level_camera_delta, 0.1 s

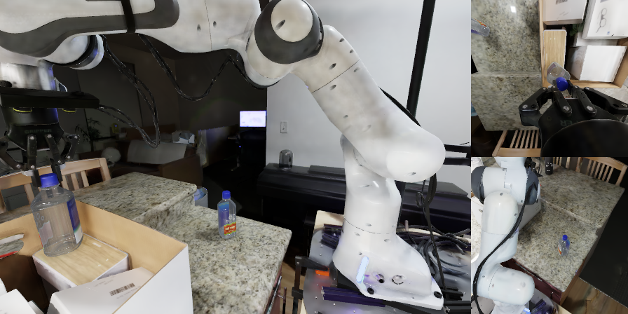R -403 135 383, -1 100 0, -44 -1 -90, 30. Camera 478, 0 24 97, 100 2 0

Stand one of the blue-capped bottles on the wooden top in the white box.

R504502498500499499470
